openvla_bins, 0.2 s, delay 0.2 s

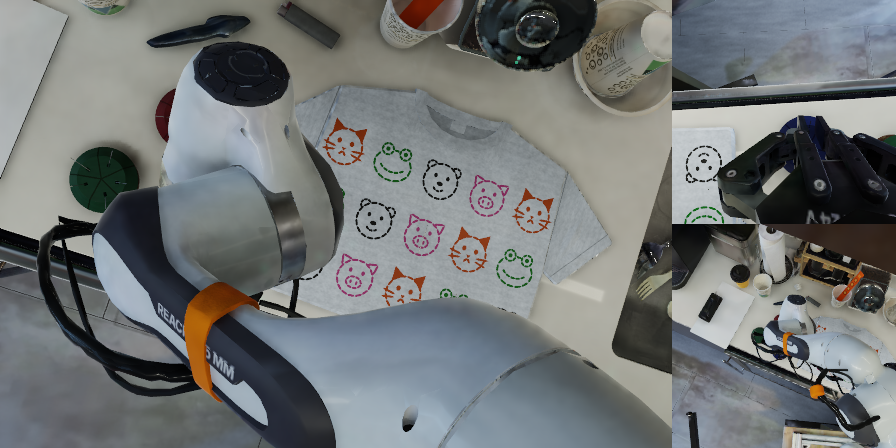R -170 38 766, -30 43 85, -91 -39 -12, 17. Camera 1010, 15 -1 -99

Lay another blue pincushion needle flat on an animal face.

128 128 128 128 128 128 43
